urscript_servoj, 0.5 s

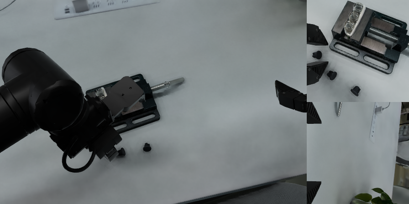R joints 4 -15 -21 -138 11 73 49, 485 -351 147, 79 21 -58, 26 -97 1, 108. L joints -80 27 -88 -88 97 79 33, 467 75 25, 25 4 -97, -82 -52 -23, 34. Camera 155 24 780, 46 -10 -88, -22 -98 0
servoj([0.0627, -0.2568, -0.3726, -2.4103, 0.1906, 1.2798, 0.8494]) # right
rq_move(0) # right
servoj([-1.3957, 0.4636, -1.5272, -1.5407, 1.6995, 1.3798, 0.5840]) # left
rq_move(175) # left

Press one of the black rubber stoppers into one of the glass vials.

servoj([-1.4623, 0.4637, -1.6485, -1.5516, 1.7335, 1.2919, 0.5522]) # left
rq_move(223) # left
